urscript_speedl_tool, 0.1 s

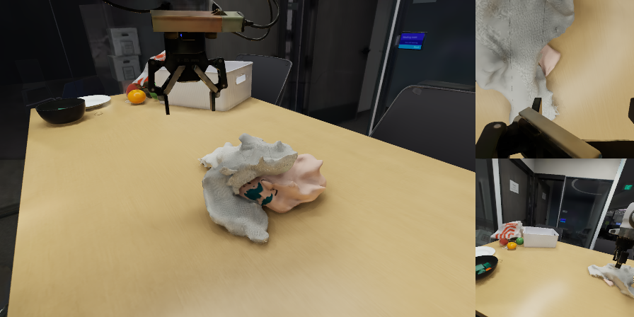R -102 169 530, -3 100 -8, -95 -5 -30, 88. Camera 344, -2 46 89, 100 3 0

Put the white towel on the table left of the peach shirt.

speedl(in_tool([-0.020, -0.104, 0.039, 0.03, -0.07, -0.29]), a=5)
rq_move(0)
